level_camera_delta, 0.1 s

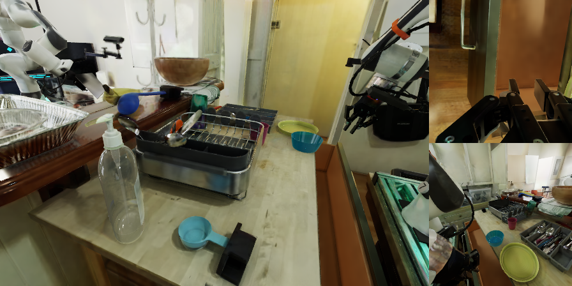R 586 324 817, -33 94 0, -91 -32 28, 26. Camera 387, 1 45 90, 100 -3 0

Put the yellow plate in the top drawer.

R477490526502499500500
